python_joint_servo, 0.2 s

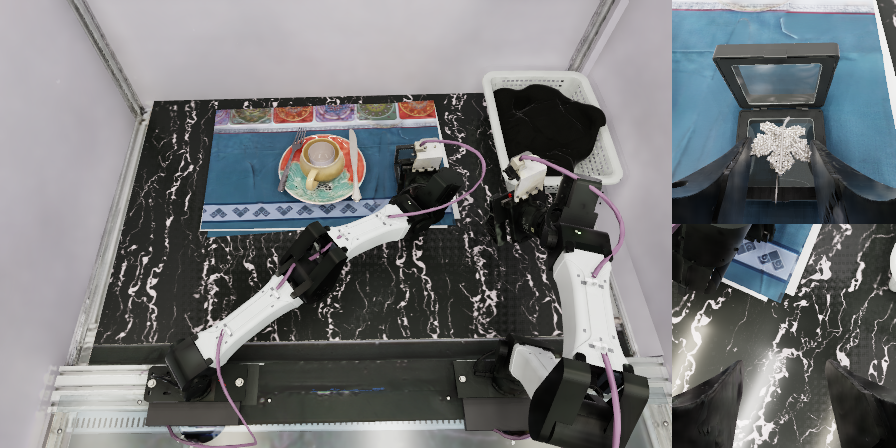R joints -16 57 43 -31 -32 -27, 278 -304 172, 73 35 -59, 43 -90 0, 58. L joints -55 169 147 -6 -57 -23, 496 -164 33, 96 9 -25, 9 -100 -2, 40. Camera -196 4 982, 50 2 -87, -1 -100 -3
right.servo_j([-0.275, 0.998, 0.752, -0.533, -0.560, -0.470])
right.gripper.move(0.058)
left.servo_j([-0.953, 2.950, 2.562, -0.113, -0.993, -0.405])
left.gripper.move(0.040)

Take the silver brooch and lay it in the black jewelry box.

right.servo_j([-0.275, 0.998, 0.752, -0.532, -0.560, -0.470])
left.gripper.move(0.030)
